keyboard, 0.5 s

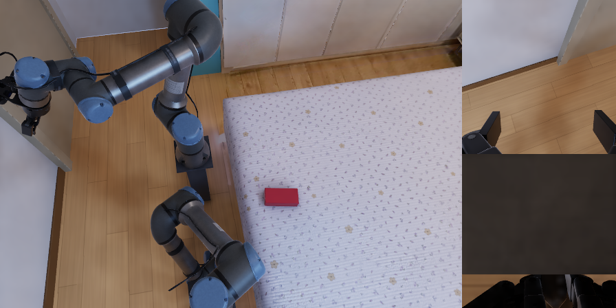R 172 1733 304, 95 28 12, 13 -4 -99, 24. L -645 862 579, -46 88 10, 16 -2 99, 88. Camera 1228, 0 88 47, 100 0 0

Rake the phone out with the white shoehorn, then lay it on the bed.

R> a7 w22 q4 x24
